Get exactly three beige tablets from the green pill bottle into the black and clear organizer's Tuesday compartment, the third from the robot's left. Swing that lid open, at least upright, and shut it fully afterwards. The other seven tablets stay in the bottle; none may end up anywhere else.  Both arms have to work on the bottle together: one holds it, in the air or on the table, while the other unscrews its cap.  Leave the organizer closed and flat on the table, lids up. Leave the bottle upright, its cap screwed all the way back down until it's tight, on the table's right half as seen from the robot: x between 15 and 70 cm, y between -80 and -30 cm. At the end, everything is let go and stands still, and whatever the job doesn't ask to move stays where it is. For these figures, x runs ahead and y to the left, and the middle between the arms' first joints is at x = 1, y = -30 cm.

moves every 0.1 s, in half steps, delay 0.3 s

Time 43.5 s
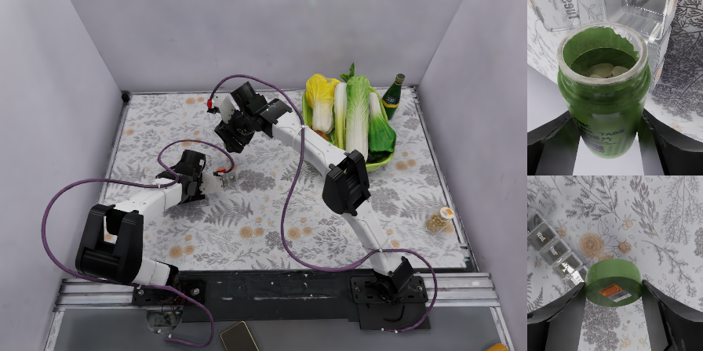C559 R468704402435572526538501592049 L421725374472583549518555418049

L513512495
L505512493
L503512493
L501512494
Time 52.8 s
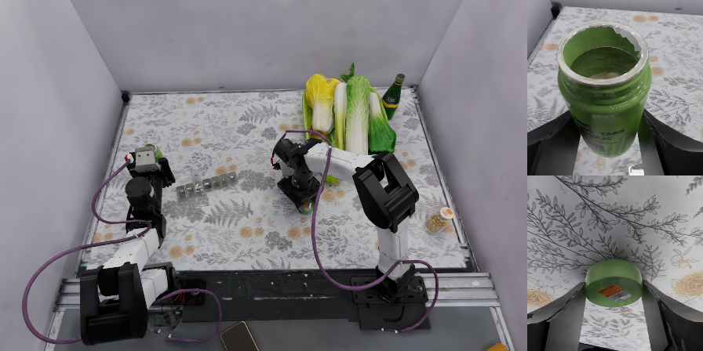C559 R527736363498600501578501563057 L415700383485508599599499515049

R515418483490500490500
R499396496495496497500
R489386504499494504500
R465398511503484518494
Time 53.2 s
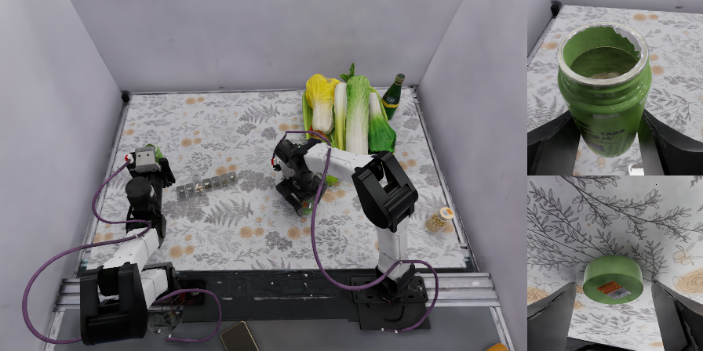C559 R528735362500600499578500563068 L415700383485509599599499515049

R446408516508474529494
R415422525515460546495
R390432531520448559500
R368438536524438571500
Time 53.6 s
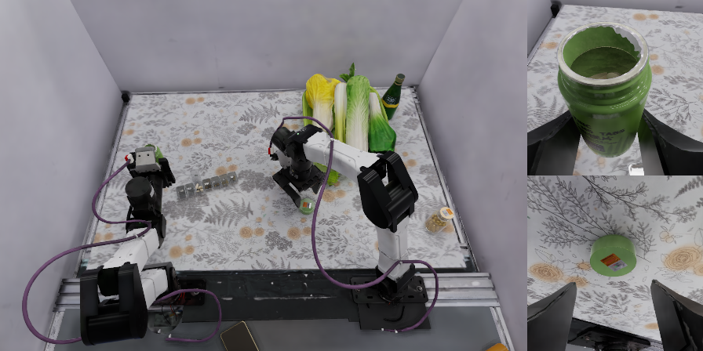C559 R525724365498600500577501564065 L415700383485509599599499515049

R355436540530434580500
R349434543530432584500
R349436541533430585500
R352440535530428584500
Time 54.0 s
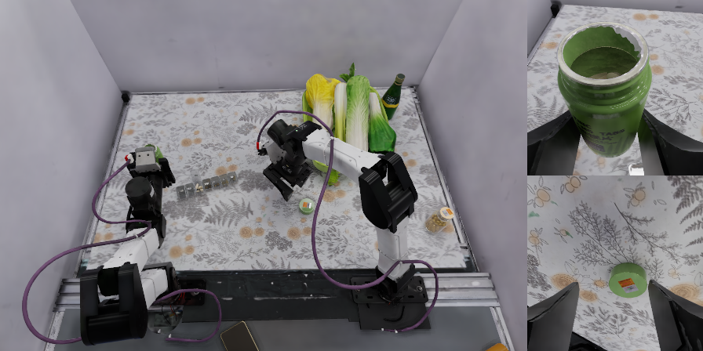C559 R513722369477597503562513577062 L415700383485509599599499515049

R355450532528428582500
R361462529525428579500
R363462530525428579500
R364450532528430580500
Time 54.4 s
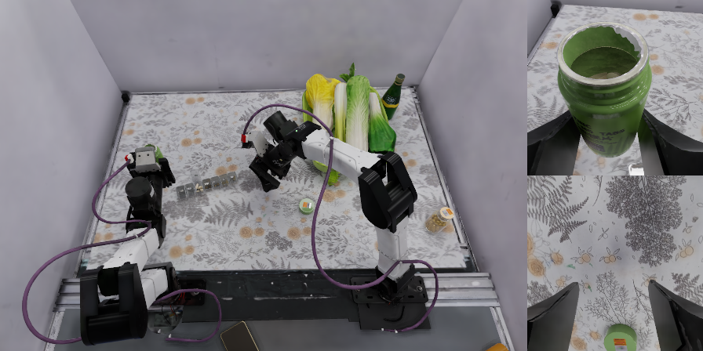C559 R494718376443582503532519593062 L415700383485509599599499515049

R366436536530432582500
R384436531527440574500
R403440527523448565500
R432446517516460550500
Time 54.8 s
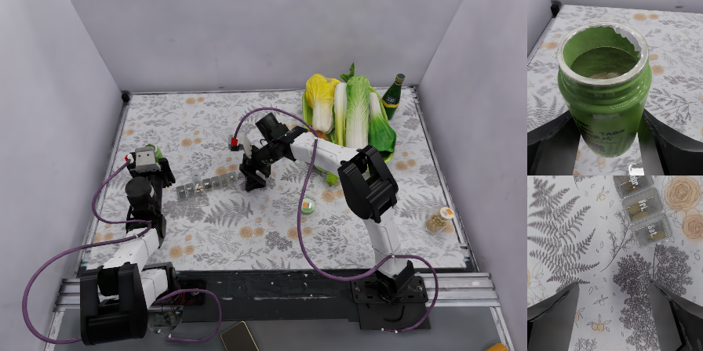C559 R476722380423563488499518598062 L415700383485509599599499515049

R451448511513470538500
R470446504510480529500
R482444501508484523500
R486446501508488519500
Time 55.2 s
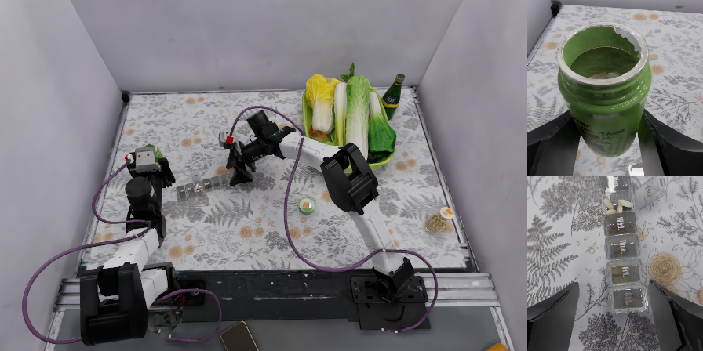C559 R463723384414545475477509597062 L415700383485509599599499515049

R490450502507490515500
R490452502507490515500
R490452502507490515500
R492458502507492513500
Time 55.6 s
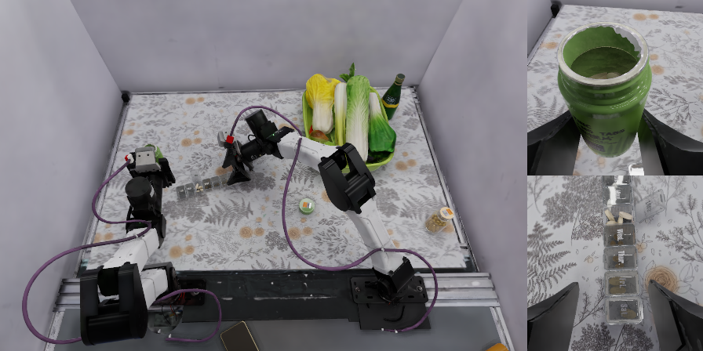C559 R461722384413541473473507596062 L415700383485509599599499515049

R498472500503494507500
R502484502
R503488504
R504496501
